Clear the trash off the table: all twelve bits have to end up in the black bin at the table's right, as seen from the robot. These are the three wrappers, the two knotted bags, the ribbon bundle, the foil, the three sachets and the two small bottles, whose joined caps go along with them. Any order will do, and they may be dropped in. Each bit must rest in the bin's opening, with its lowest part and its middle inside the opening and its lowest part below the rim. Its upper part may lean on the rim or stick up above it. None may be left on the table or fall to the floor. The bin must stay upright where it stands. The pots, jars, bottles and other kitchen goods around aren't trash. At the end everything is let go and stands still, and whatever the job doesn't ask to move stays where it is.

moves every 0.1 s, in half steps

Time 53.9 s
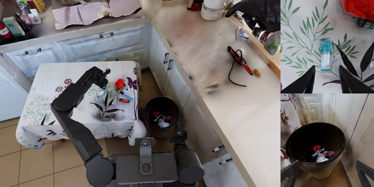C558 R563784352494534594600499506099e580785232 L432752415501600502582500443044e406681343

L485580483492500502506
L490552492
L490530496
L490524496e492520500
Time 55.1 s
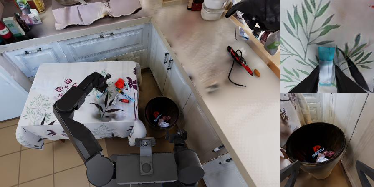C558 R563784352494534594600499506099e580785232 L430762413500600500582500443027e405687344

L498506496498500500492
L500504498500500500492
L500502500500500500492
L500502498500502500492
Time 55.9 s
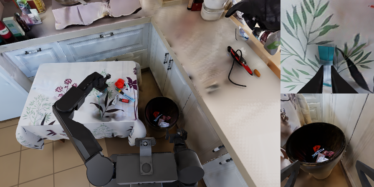C558 R563784352494534594600499506099e580785232 L431762413500600500582500442012e405687344

L498504500500498500495
L498504500500500500495
L498504498498500500495
L498478498498500500495
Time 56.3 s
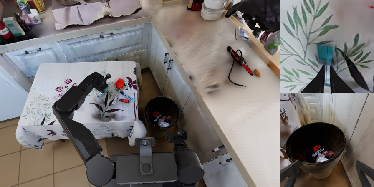C558 R563784352494534594600499506099e580785232 L430761413500600500582500442006e405686344

L496452500498500502495
L504414502
L512382509506498498500
L519400511508500498500
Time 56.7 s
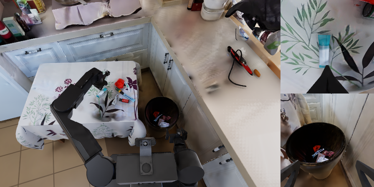C558 R563784352494534594600499506099e580785232 L430749412498600498582500443000e405681342

L528436505506502498500
L522472501
L516486501
L512488503
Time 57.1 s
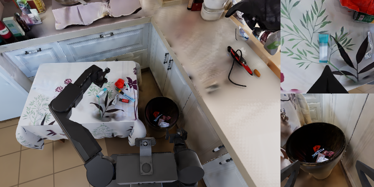C558 R563784352494534594600499506099e580785232 L432744412499600499582501443000e405678341

L512488503e510486500
L512490505
L508488504
L510486506
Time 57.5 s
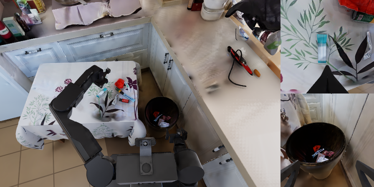C558 R563784352494534594600499506099e580785232 L432744412499600498582500443000e406678341

L504490504
L502494502
hold
hold
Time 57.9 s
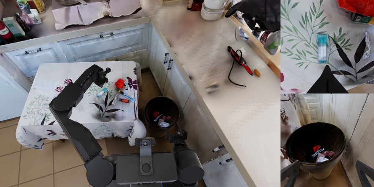C558 R563784352494534594600499506099e580785232 L433743412499600499582500443000e406677341

hold
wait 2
L486550503500498498540
L474600507500498498540
L468602496494498502537
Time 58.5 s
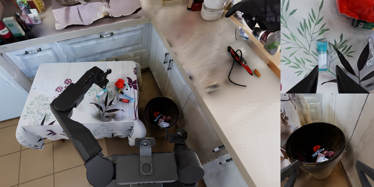C558 R563784352494534594600499506099e580785232 L433752413501600501581499441036e406680342

L472578491492496504518
L480538499500496502506
L486524503
L484526499
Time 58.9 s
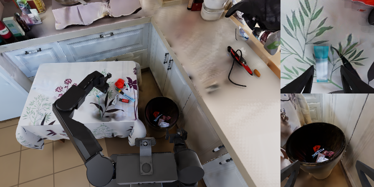C558 R563784352494534594600499506099e580785232 L432759413501600500581499441047e406684344

L484524497
L484524497
L484520497
L484516499
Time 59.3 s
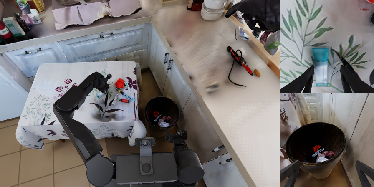C558 R563784352494534594600499506099e580785232 L432762413501600500581499441047e406686344

L486516499e490518500
L486514499e490518498
L488512497
L482506497
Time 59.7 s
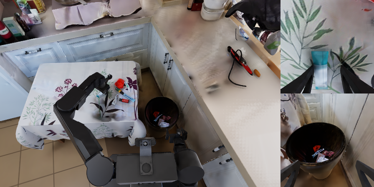C558 R563784352494534594600499506099e580785232 L433763413501600500581499441047e406687345

L482506497
L482506499
L486506499
L494506500
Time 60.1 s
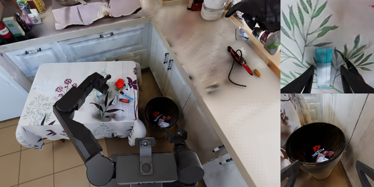C558 R563784352494534594600499506099e580785232 L431763413501600500581499442047e405688344

L496504498
L496504498
L496504498
L498504498
L498504498
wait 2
L500502500500500500495
L500500500500500500495
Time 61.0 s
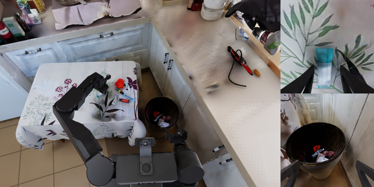C558 R563784352494534594600499506099e580785232 L430763413501600500582500442044e405688344

L500500498498500500492
L502500500500502500492
L502500500500500500492
L504500498500500500492
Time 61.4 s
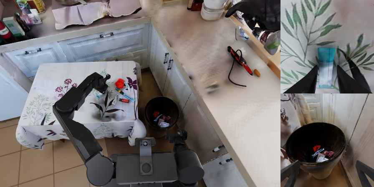C558 R563784352494534594600499506099e580785232 L430763413500600500582500443032e404688344

L504500498500502500492
L502500498498502500492
L502500500500500500492
L502500500500500500493
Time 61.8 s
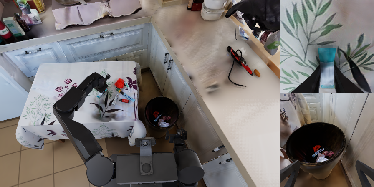C558 R563784352494534594600499506099e580785232 L430763413500600500582500443022e404688344

L504500500500502500495
hold
hold
L500500500500500500507
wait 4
L500472500
L500446500
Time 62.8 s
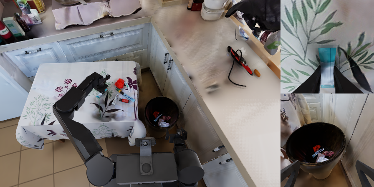C558 R563784352494534594600499506099e580785232 L429762412499600498582499443021e404687344

L508410502
L516378507
L524402505506502498500
L530438503504502498500
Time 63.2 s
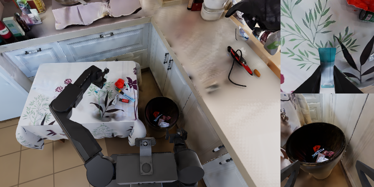C558 R563784352494534594600499506099e580785232 L430745413499600499583500444021e405680341

L522474499
L520490501e510484500
L516490501e508486500
L510490500
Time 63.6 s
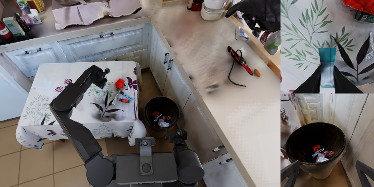C558 R563784352494534594600499506099e580785232 L431746412499600497583499444021e406678341

L512484503
L512484503
L510490500
L506494500
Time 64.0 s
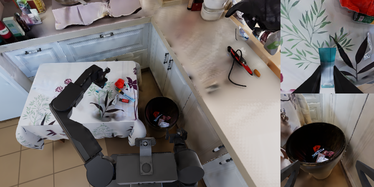C558 R563784352494534594600499506099e580785232 L432744412499600498583500444021e406678341

L504496500
hold
hold
hold
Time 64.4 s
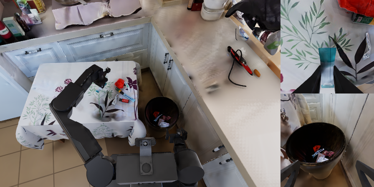C558 R563784352494534594600499506099e580785232 L433744412499600498582500443021e406677341

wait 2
L536500496502504498500
L572500491502510496500
L623500480502522496500
L651502477502524496500
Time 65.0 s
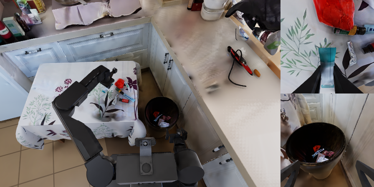C558 R563784352494534594600499506099e580785232 L448744411502600501579500438021e411676344

L660502472502526496500
L656502471502524496500
L650504471502522494500
L647504473502522494500
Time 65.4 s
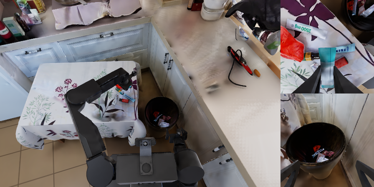C558 R563784352494534594600499506099e580785232 L476743408505600504570499428021e422674349

L645514473500522496500e591494532
L647524475502522496500e599502533
L641538479502520498500
L635546480502518496500
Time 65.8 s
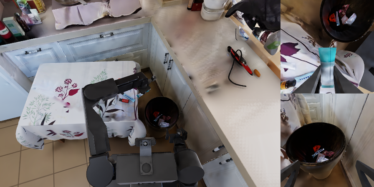C558 R563784352494534594600499506099e580785232 L510746401510599505555499416021e444674356

L629562486502516494500
L625566490502516496500
L622572494502514496500
L622578496502514494500e599582517
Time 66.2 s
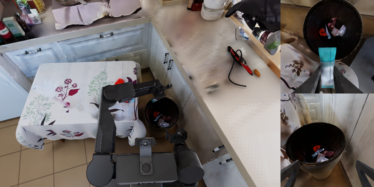C558 R563784352494534594600499506099e580785232 L534757398513599507544500410021e463682360

L586562498500508496500e570574511
L554544501496500496500
L515518513500498498526
L495500524502494500526
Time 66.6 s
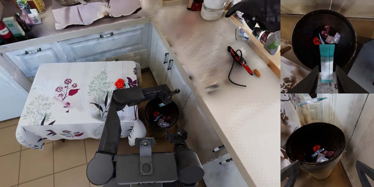C558 R563784352494534594600499506099e580785232 L549767395516599505538499407036e474692361

L489502516502496500516
L491502514
L491504512
L492504510
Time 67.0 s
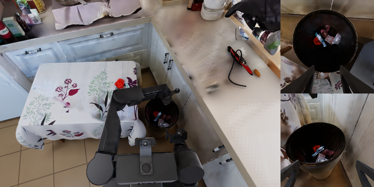C558 R563784352494534594600499506099e580785232 L549766395516599506538499407045e474692361

L492504510
L492502510
L492500510
L494500508
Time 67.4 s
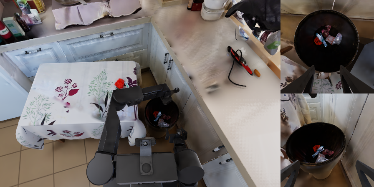C558 R563784352494534594600499506099e580785232 L548766397516599506539500408045e474692361

hold
hold
hold
L472484497500506502500
L444468497500512504500
